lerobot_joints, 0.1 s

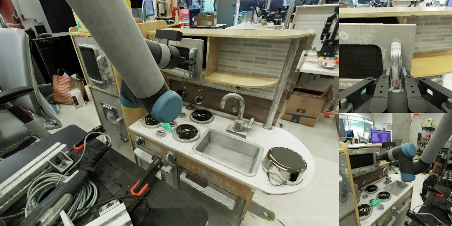R joints -193 -51 117 -226 -82 -3, 711 10 331, 94 -7 -34, -8 -100 0, 17. Camera 163 -341 514, 64 55 -54, 62 -78 -5
{"j1.pos": -192.9, "j2.pos": -50.5, "j3.pos": 117.0, "j4.pos": -226.4, "j5.pos": -82.1, "j6.pos": -2.6, "grip.pos": 20}

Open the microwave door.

{"j1.pos": -189.1, "j2.pos": -52.6, "j3.pos": 122.9, "j4.pos": -230.2, "j5.pos": -91.5, "j6.pos": 0.5, "grip.pos": 8}
